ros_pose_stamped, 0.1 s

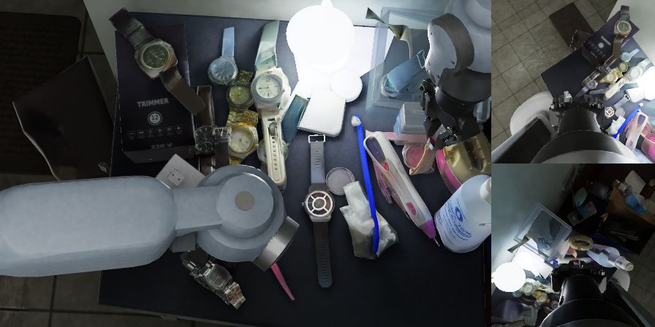R 447 -226 139, -8 -3 -100, -90 -43 9, 18. L 322 81 96, 11 13 -99, 79 -61 1, 61. Camera 115 36 1101, 30 0 -95, -1 -100 0
right_pose: {position: {x: 0.4468, y: -0.2261, z: 0.1390}, orientation: {x: 0.845, y: -0.533, z: -0.026, w: 0.035}}
right_gripper: {position: 0.0176}
left_pose: {position: {x: 0.3216, y: 0.0811, z: 0.0959}, orientation: {x: -0.894, y: -0.439, z: -0.077, w: 0.033}}
left_gripper: {position: 0.0606}

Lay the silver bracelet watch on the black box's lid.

right_pose: {position: {x: 0.4480, y: -0.2659, z: 0.1356}, orientation: {x: 0.819, y: -0.572, z: -0.032, w: 0.044}}
right_gripper: {position: 0.0143}
left_pose: {position: {x: 0.2870, y: 0.0706, z: 0.0745}, orientation: {x: -0.891, y: -0.451, z: -0.041, w: 0.017}}
left_gripper: {position: 0.0597}
